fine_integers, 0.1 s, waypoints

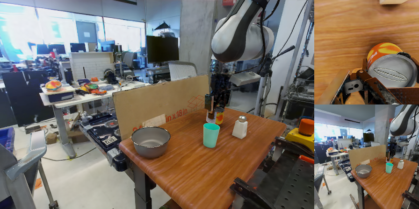R 572 -106 44, 1 0 -100, 0 100 0, 65. Camera 255 423 294, 76 -56 -33, -59 -81 -1
57180,-10604,4444,-21,31267,-70,6490

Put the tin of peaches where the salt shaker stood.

56646,-11200,6028,-39,31414,-33,2448
